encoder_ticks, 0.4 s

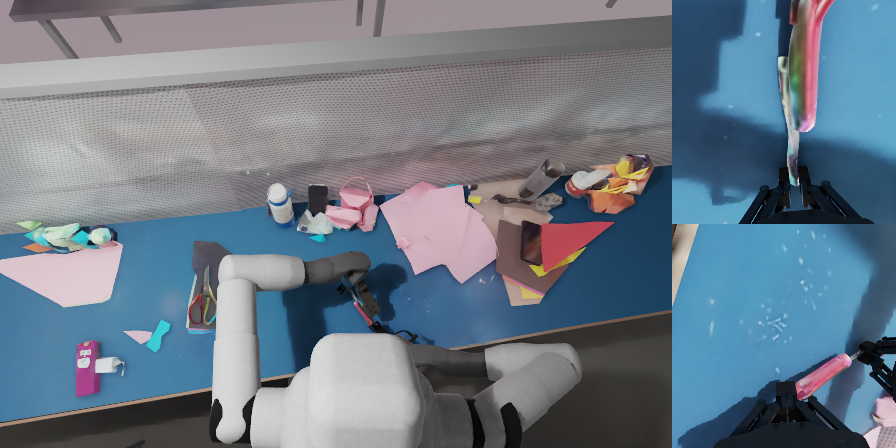R joints 40 54 -109 -123 -38 45 17, 235 -74 15, 46 39 -80, 60 52 60, 0. L joints -77 11 116 -82 -3 23 -58, 364 5 12, 1 0 -100, -63 78 0, 9. Camera 56 57 1256, 40 0 -92, 2 -100 1
2500,2666,808,645,1614,2556,2241,0,1170,2169,3366,1118,2010,2310,1383,9

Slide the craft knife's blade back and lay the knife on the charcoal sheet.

2500,2664,808,646,1614,2555,2241,0,1174,2161,3365,1107,2009,2325,1383,0
